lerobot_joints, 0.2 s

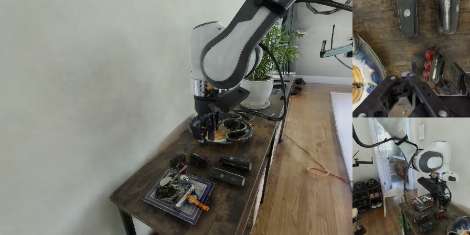R joints -10 27 6 -117 -5 145 5, 595 -42 98, 0 0 -100, 11 99 0, 49. Camera 371 422 437, 54 -73 -43, -82 -56 -8
{"j1.pos": -9.9, "j2.pos": 27.5, "j3.pos": 5.8, "j4.pos": -116.6, "j5.pos": -4.7, "j6.pos": 144.7, "j7.pos": 4.8, "grip.pos": 56}

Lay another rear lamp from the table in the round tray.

{"j1.pos": -8.5, "j2.pos": 30.8, "j3.pos": 5.4, "j4.pos": -112.5, "j5.pos": -4.7, "j6.pos": 143.9, "j7.pos": 8.1, "grip.pos": 56}
